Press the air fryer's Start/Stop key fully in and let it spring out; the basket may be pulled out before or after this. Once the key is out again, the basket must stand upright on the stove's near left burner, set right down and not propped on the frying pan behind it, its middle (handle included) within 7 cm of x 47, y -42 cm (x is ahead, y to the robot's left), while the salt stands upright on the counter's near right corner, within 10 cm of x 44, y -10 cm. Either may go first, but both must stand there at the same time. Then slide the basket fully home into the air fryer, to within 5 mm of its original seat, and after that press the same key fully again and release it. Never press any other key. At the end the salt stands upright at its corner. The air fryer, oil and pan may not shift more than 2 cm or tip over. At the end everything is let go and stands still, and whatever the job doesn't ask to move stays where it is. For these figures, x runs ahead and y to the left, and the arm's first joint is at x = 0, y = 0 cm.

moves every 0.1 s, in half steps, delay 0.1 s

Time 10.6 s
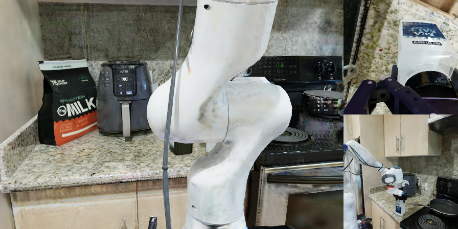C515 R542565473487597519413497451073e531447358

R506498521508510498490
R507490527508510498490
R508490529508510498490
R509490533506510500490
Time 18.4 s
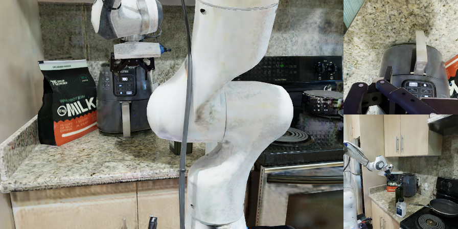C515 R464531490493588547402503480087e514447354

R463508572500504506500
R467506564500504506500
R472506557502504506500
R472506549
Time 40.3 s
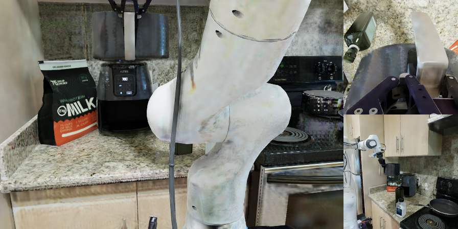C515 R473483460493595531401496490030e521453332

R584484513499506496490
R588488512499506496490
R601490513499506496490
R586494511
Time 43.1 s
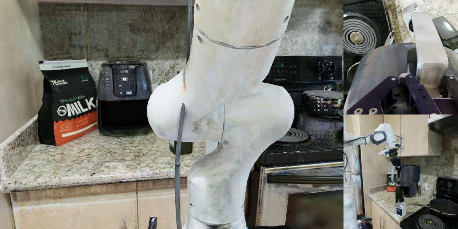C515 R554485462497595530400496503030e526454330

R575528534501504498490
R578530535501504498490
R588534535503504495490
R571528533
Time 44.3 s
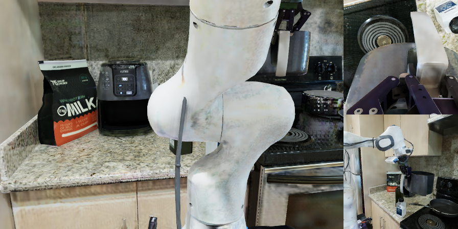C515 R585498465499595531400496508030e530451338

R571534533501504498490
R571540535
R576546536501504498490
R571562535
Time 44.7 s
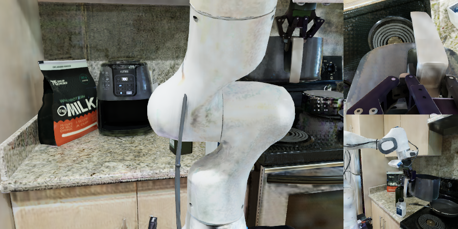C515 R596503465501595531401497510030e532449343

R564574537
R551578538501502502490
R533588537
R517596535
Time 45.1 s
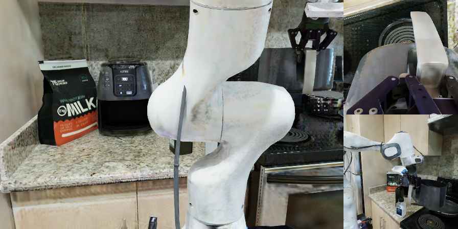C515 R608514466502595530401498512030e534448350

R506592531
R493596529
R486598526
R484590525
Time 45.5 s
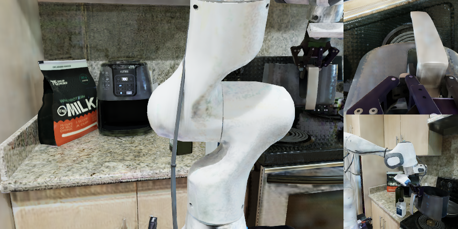C515 R610525467502596529401498512030e535447355

R481594522
R480596520
R482586519
R482580517
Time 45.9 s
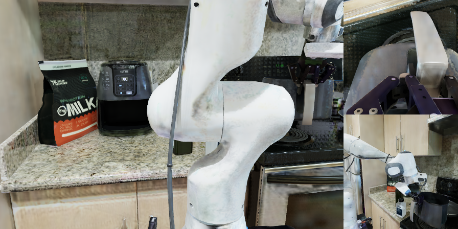C515 R609540468501596529401498512030e535447360

R484570517
R484558519
R486550516
R486542516506500500490
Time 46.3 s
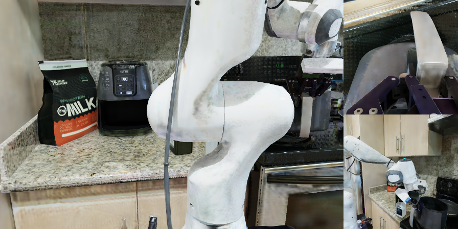C515 R609549469501596529401498512030e536447363

R488536516
R487526514
R487524512
R487522512
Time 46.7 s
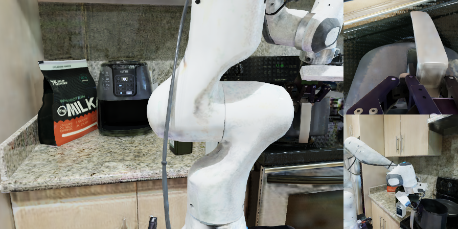C515 R609553469502595530401498512030e536447366

R485524512
R485526512
R485526512
R487520512
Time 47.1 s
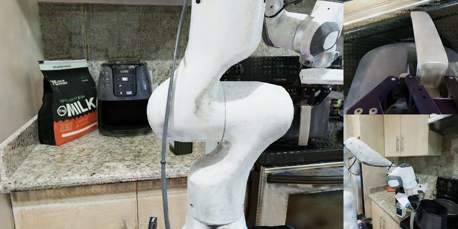C515 R609555469501595530401498512030e537447367

R487514512
R486512510
R486512508
R486512508
R486512508
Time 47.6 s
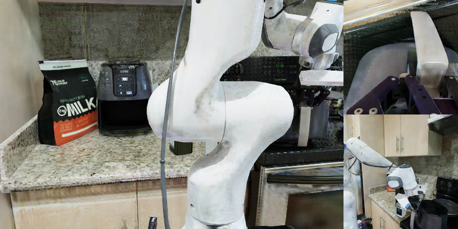C515 R609555470502595531401498512030e537447368

R487512507
R489510505
R492508500
R495506497
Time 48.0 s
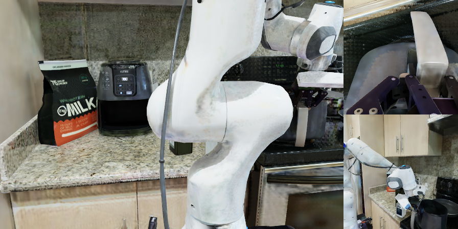C515 R608556471502595532401498512030e537447368

R497504495
R497504495
R497504495
R497504495
R497504495
R497504495
R497504495
R497504495
R497504495
R497504497498500501517
R499502496498500501517
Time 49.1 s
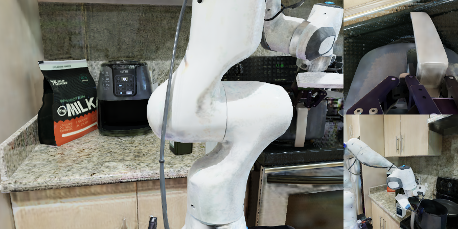C515 R607557471501595532401497512030e537447368

R499502496500500500517
R499502498500500500511
R499504496
R499508496
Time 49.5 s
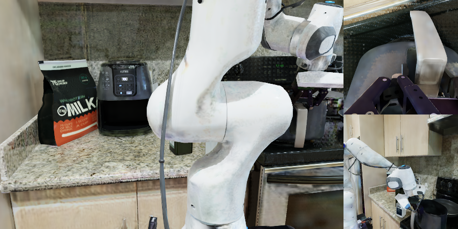C515 R607556471501594533401497512047e537447367

R499508496
R501508496
R501506496
R501504498
R503504497
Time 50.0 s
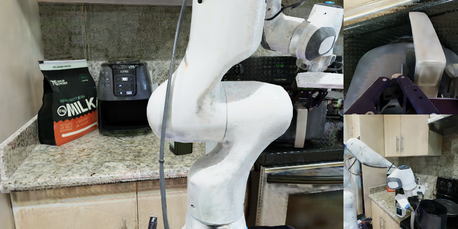C515 R607556471501595533401497512047e537447367

R504502499
R505500497495500497500
R506498492494498493500
R506498492495500495500
R503498497
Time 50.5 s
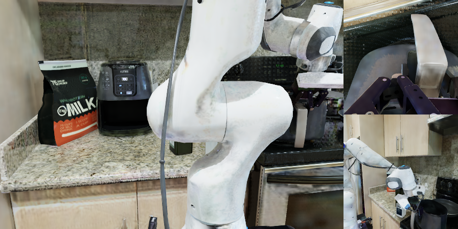C515 R608557470502595531401499510047e537447367

hold
hold
R496498501
R496498501
hold
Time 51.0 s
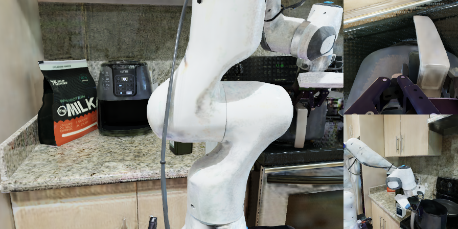C515 R608557469503595531400500510047e537447367

hold
hold
hold
hold
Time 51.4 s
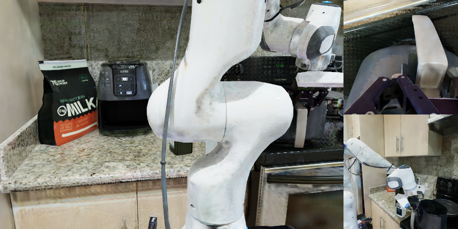C515 R608557470503595530401500512047e537447367

hold
R500500506
R499502511
R500504515
R500504515
R501504512
R501502512
R501502512
R501502512
R503502512
R503502512
R503500512
R504500507
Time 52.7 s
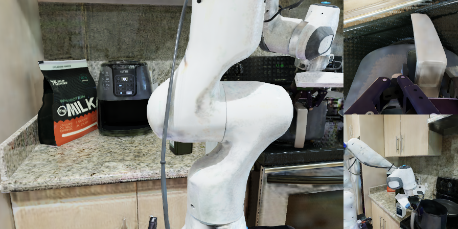C515 R607557471503595530401499512047e537447368

R503500503
hold
R502498501
hold
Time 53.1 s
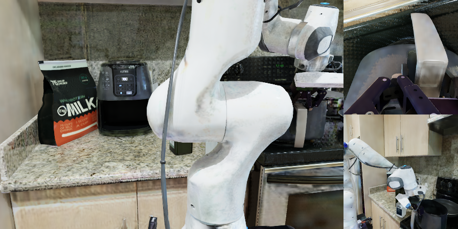C515 R607557471503596530401499512047e536447369

hold
hold
hold
hold
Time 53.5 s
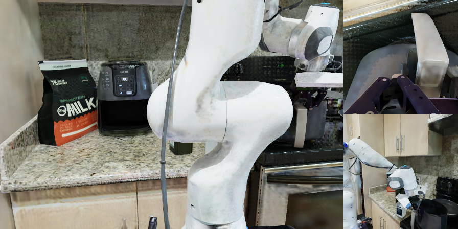C515 R608557471503595530401499512047e537447369

hold
hold
R500498500500500500460
R500498500500500500460
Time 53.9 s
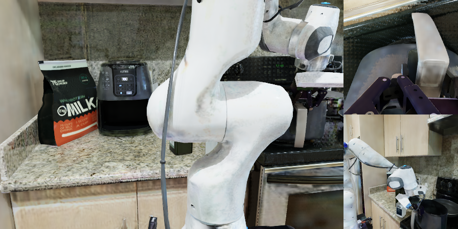C515 R608557471503595530401499512045e537447369

R500498500500500500460
R498500501500500500465
R498500499500500500469
R498500499500500500469
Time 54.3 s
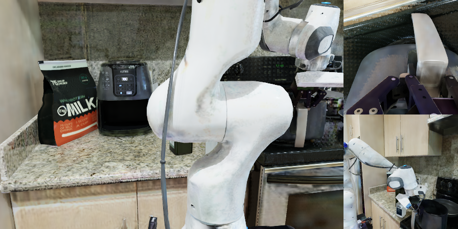C515 R608557472503595530401499512030e537447369

R498500499500500500469
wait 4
R498494499
R498486499
R497474497
R497460495502500499490
R496440493
R497422488506500500490
R500406485508502500490
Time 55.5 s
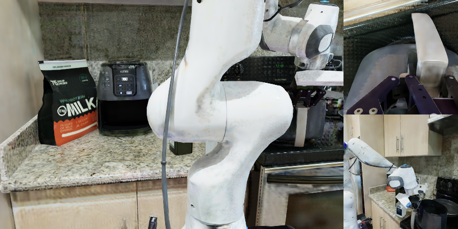C515 R607556471503596529401500510030e536447368

R503392489512504499490
R507398496514506498490
R507410502514506498490
R508426506514506498490
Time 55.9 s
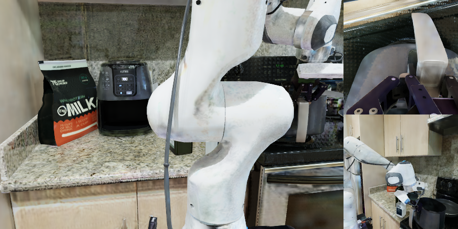C515 R606550468502596528400499509030e536447362

R508438508512506499490
R508446508510506497490
R508446508510506497490
R508450508510504497490
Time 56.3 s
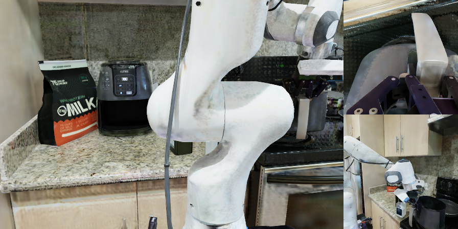C515 R607547468503595530401500511030e536447359

R505460505508502500490
R502478501
R500494500
R498508501
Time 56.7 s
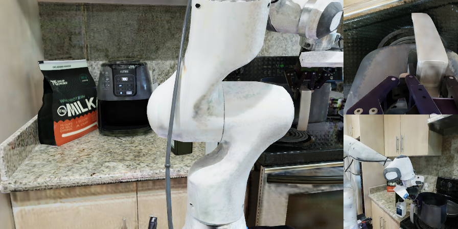C515 R608541469503594534401499512030e536448356

R499512502
R501512502
R501512504
R501510504
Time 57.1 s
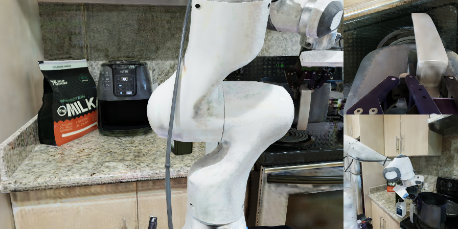C515 R607541468503594534401499512030e536448356

R501508504
R502504506
R502500506
R503498505
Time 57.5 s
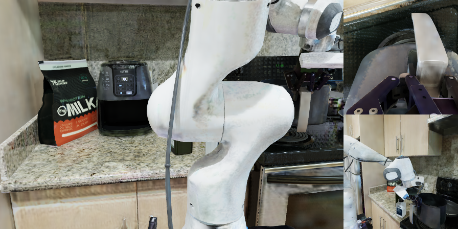C515 R607542468503595532401499511030e536447357

R503496505
R505496503
R505496503
R503496503
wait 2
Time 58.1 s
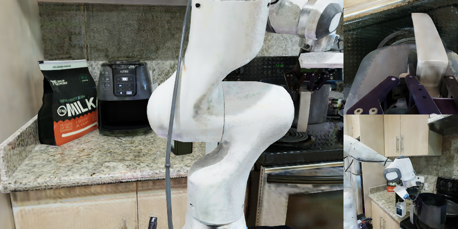C515 R607542469503594533401499511030e536447357

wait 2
R500482500
R502464501498500501490
R502430501
R499400498494502502490
R495370495492502502490
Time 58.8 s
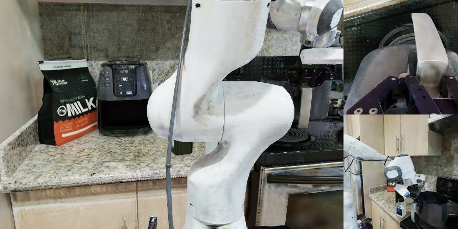C515 R609538470504594534401500512030e536447356

R493348489492502502490
R477342483492502502490
R461342479492500502490
R427362476492500500490
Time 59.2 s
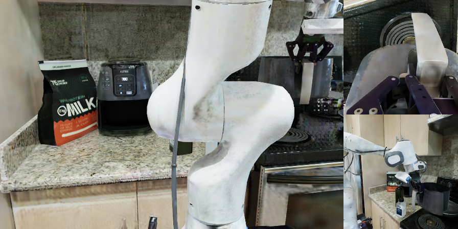C515 R607514472504594533401500512030e534448352

R401382477492498500490
R392416475492498500490
R394442474492498500490
R404458474492498500490
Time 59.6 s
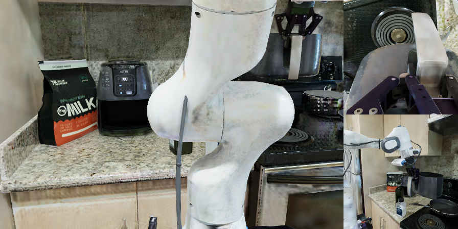C515 R592497471502595532400499509030e532449346

R434478476492500500490
R436482478494500500490
R430484477493500498490
R418480478493500498490
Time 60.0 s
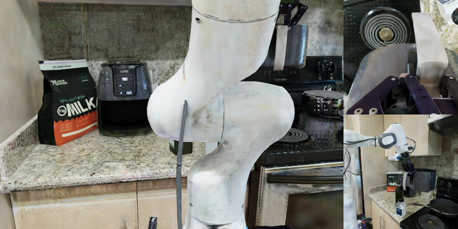C515 R583492470501595532400499508030e530450341

R432484479493500498490
R428484480493500498490
R426484478495500497490
R416484479496498499490
